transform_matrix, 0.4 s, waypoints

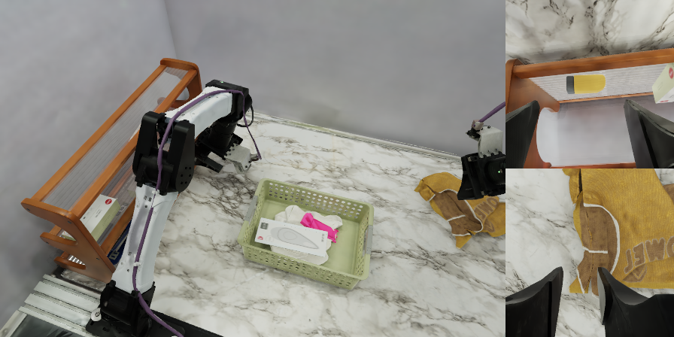R 518 -339 122, 45 30 -84, 54 -84 -1, 35. L 463 359 81, -1 33 -94, -99 10 5, 85. Camera -109 10 753, 63 21 -75, 32 -95 0
right matrix: 0.708 0.542 0.452 0.518 0.453 -0.840 0.298 -0.339 0.541 -0.006 -0.841 0.122; gripper: 0.035
left matrix: -0.114 -0.993 -0.012 0.463 -0.938 0.104 0.332 0.359 -0.328 0.049 -0.943 0.081; gripper: 0.085

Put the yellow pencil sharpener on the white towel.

right matrix: 0.708 0.542 0.453 0.518 0.453 -0.840 0.298 -0.339 0.542 -0.006 -0.840 0.122; gripper: 0.036
left matrix: -0.098 -0.995 0.030 0.462 -0.891 0.101 0.443 0.423 -0.443 0.017 -0.896 0.038; gripper: 0.086
